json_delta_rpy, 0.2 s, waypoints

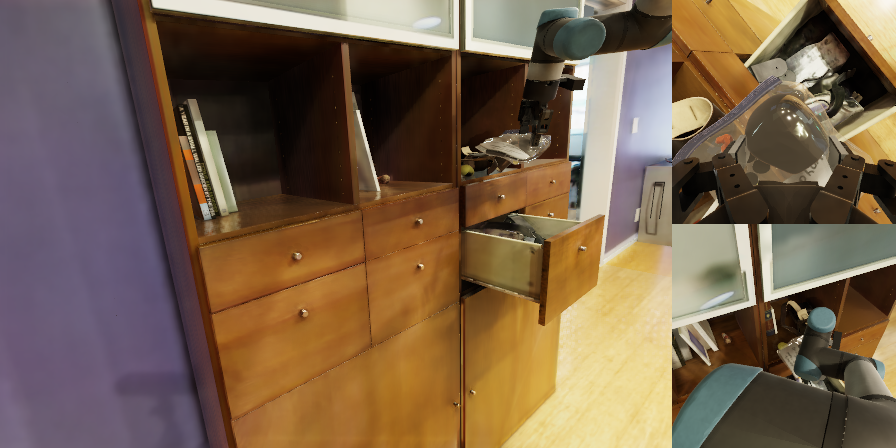R 641 -264 103, 29 -11 -95, -81 49 -31, 67. Camera 3 605 131, 90 -38 -23, -41 -91 -9

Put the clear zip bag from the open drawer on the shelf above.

{"arm": {"position": {"x": 82.5, "y": 36.1, "z": -27.3}, "rotation": {"roll": -0.5, "pitch": -5.9, "yaw": -1.0}, "grip": 0.32}}
